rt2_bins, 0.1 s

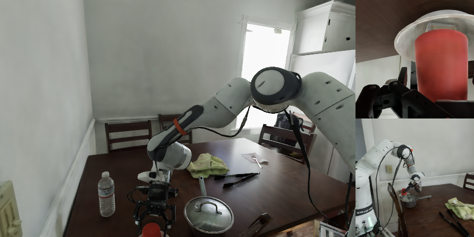R 532 241 74, -38 62 -68, -85 -53 -1, 88. Camera 175 569 590, 60 -77 -22, -78 -62 3

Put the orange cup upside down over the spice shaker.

0 129 127 143 128 128 128 0
